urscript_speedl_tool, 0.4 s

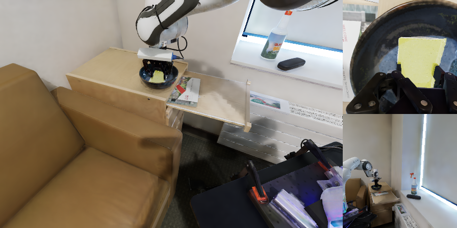R -43 439 711, 1 100 3, -98 0 18, 60. Camera 466, 3 69 72, 100 -5 0

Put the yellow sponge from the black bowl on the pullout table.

speedl(in_tool([-0.001, -0.003, -0.101, 0.00, 0.00, 0.00]), a=5)
rq_move(201)
